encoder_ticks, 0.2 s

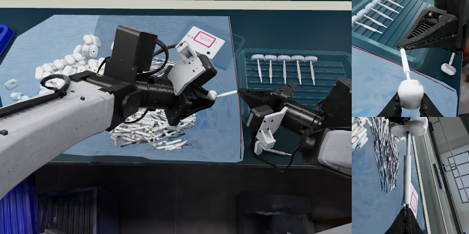R joints -22 99 28 36 -74 -98, 337 -144 91, 58 79 -17, 44 -12 89, 1. L joints -20 91 48 -5 46 26, 306 -61 112, 18 -84 -51, -93 -32 19, 19. Camera 60 -10 557, 42 2 -91, 2 -100 -1
1795,3174,2366,2462,1209,930,1,1825,3079,2591,1991,2573,2347,19

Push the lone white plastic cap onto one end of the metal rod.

1795,3174,2369,2449,1191,917,0,1827,3081,2592,1999,2561,2345,0
